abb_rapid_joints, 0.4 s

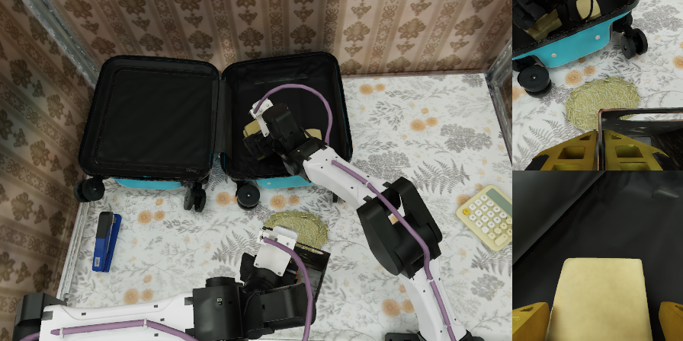R joints 35 133 101 -5 1 -1, 502 74 84, 64 45 -62, 59 -80 3, 71. L joints -83 78 63 -46 -44 -50, 167 19 201, 73 -22 -64, -31 -95 -2, 2. Camera 14 -12 898, 41 11 -90, 5 -99 -10
T_ROB_R: MoveAbsJ [35.5,133.0,100.6,-5.2,1.4,-1.0], vmax, fine, tool0;
T_ROB_R: g_MoveTo 70.9;
T_ROB_L: MoveAbsJ [-83.5,77.7,62.7,-46.3,-43.8,-49.9], vmax, fine, tool0;
T_ROB_L: g_MoveTo 2.1;

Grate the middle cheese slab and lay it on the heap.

T_ROB_R: MoveAbsJ [35.6,133.4,100.3,-5.5,0.5,-1.4], vmax, fine, tool0;
T_ROB_R: g_MoveTo 70.3;
T_ROB_L: MoveAbsJ [-83.1,77.1,62.1,-45.1,-42.4,-48.9], vmax, fine, tool0;
T_ROB_L: g_MoveTo 0.0;
